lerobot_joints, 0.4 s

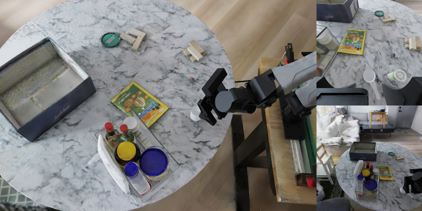R joints 20 82 52 -26 35 42, 330 44 97, 62 -38 -69, -53 -84 -2, 71. Camera 468 454 905, 4 -46 -89, -100 -7 -1
{"j1.pos": 20.2, "j2.pos": 82.1, "j3.pos": 51.9, "j4.pos": -26.4, "j5.pos": 34.8, "j6.pos": 42.2, "grip.pos": 96}

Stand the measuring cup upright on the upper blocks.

{"j1.pos": 21.0, "j2.pos": 83.0, "j3.pos": 50.4, "j4.pos": -26.3, "j5.pos": 34.6, "j6.pos": 43.4, "grip.pos": 95}
